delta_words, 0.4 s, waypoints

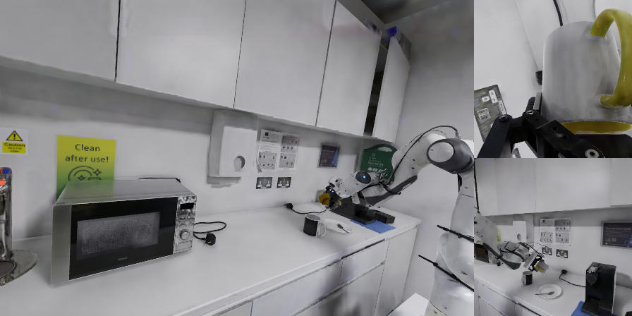R 605 321 1178, -9 62 78, 2 78 -62, 84. Camera 501, 1 10 100, 99 -12 0

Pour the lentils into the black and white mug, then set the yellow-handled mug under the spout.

R right 96 up 13 near 4 tipnear 8 cw 17 tipleft 17 close 40
